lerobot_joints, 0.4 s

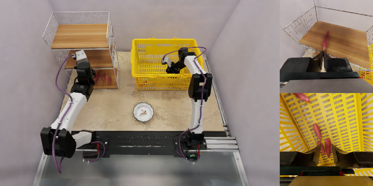R joints 3 134 118 -62 -31 -68, 488 -218 56, 13 52 -84, 96 -28 -2, 44. L joints -7 67 54 -2 -31 -9, 386 336 269, 88 40 -24, 42 -91 2, 5. Camera -162 17 957, 48 -1 -88, 0 -100 1
{"right_j1.pos": 3.4, "right_j2.pos": 134.3, "right_j3.pos": 117.7, "right_j4.pos": -61.7, "right_j5.pos": -30.9, "right_j6.pos": -67.6, "right_grip.pos": 51, "left_j1.pos": -7.5, "left_j2.pos": 67.0, "left_j3.pos": 54.1, "left_j4.pos": -2.0, "left_j5.pos": -31.0, "left_j6.pos": -8.9, "left_grip.pos": 5}

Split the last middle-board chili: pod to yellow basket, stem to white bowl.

{"right_j1.pos": 4.7, "right_j2.pos": 125.3, "right_j3.pos": 118.3, "right_j4.pos": -64.8, "right_j5.pos": -37.3, "right_j6.pos": -60.9, "right_grip.pos": 52, "left_j1.pos": -9.0, "left_j2.pos": 64.5, "left_j3.pos": 57.5, "left_j4.pos": -7.7, "left_j5.pos": -32.0, "left_j6.pos": -9.0, "left_grip.pos": 4}
